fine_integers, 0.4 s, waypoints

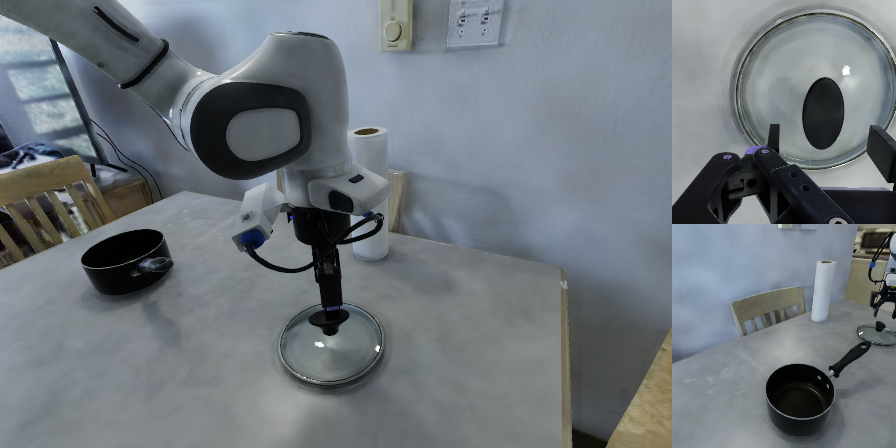R 591 -250 97, 0 0 -100, 81 59 0, 65. Camera 271 -469 428, 75 46 -47, 49 -87 -7
59104,-25033,9659,-14283,-27958,50,6512

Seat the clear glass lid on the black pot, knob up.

58936,-24466,5090,-14028,-28093,23,6568
